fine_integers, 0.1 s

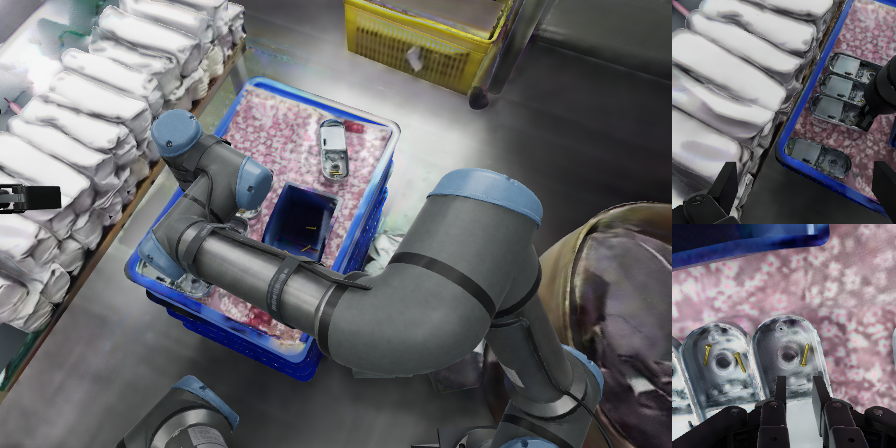R 513 196 84, 1 -1 -100, -84 54 -1, 20. L 374 367 438, 48 1 -87, 0 -100 -1, 88. Camera 66 -24 979, 42 -3 -91, -5 -100 1
51342,19626,8361,-15028,27518,-161,1964,37443,36711,43833,-30336,92,-7843,8757

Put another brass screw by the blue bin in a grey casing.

51140,13212,11235,-15765,26868,-454,1912,37444,36713,43834,-30336,91,-7844,8760
